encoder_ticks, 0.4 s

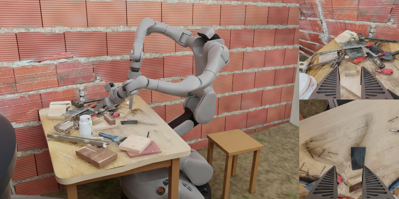R joints 32 -25 -128 -103 9 3 60, 498 -64 114, 14 -5 -99, 30 95 0, 77. L joints 34 29 41 -72 -22 37 -49, 716 8 146, 40 -71 -57, -87 -49 0, 64. Camera 985 1693 816, -31 -89 -34, -94 33 0
2410,1761,589,877,2149,2080,2732,77,2430,2380,2510,1229,1796,2471,1491,64

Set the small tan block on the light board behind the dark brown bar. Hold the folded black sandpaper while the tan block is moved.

2412,1762,588,878,2152,2081,2729,78,2431,2378,2507,1234,1786,2469,1489,66
